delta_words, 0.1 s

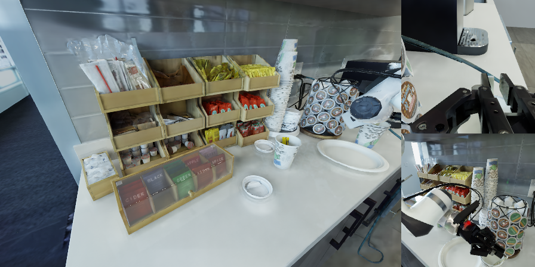R 758 259 633, 81 27 53, 55 -2 -83, 20. Camera 418, -1 47 88, 100 2 0

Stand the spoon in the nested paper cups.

R away 3 tipaway 1 open 22
